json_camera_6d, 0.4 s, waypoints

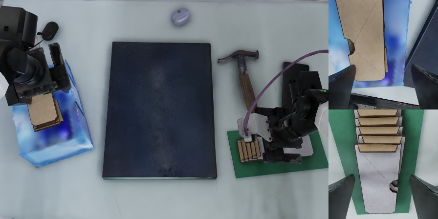R 284 87 868, -33 38 86, -6 -92 38, 83. L -271 -40 775, -8 4 100, 95 -30 9, 84. Camera 880, 0 -39 -92
{"right": {"position": [0.284, 0.087, 0.868], "rotation": [-0.941, -0.069, -0.330, -0.065, -0.923, 0.379], "gripper": 0.083}, "left": {"position": [-0.271, -0.040, 0.775], "rotation": [-0.300, -0.954, 0.013, 0.951, -0.298, 0.086], "gripper": 0.084}}

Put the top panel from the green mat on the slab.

{"right": {"position": [0.282, 0.092, 0.873], "rotation": [-0.941, -0.069, -0.331, -0.071, -0.917, 0.392], "gripper": 0.084}, "left": {"position": [-0.121, -0.101, 0.797], "rotation": [-0.252, -0.966, 0.050, 0.887, -0.252, -0.388], "gripper": 0.084}}
